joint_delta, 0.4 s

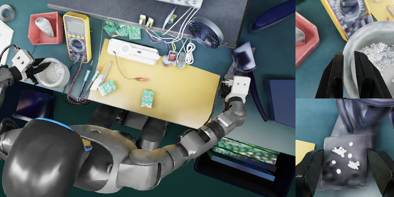R joints -28 -36 -29 58 -7 7 46, 290 -369 20, 69 8 -72, 13 -99 2, 54. L joints 40 73 31 -7 -46 13 -43, 192 299 118, 55 -41 -73, -59 -81 1, 12. Camera 195 -161 865, -5 10 -99, 24 -96 -11

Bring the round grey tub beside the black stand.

R503501501493498508495493 L502511483341474569603494
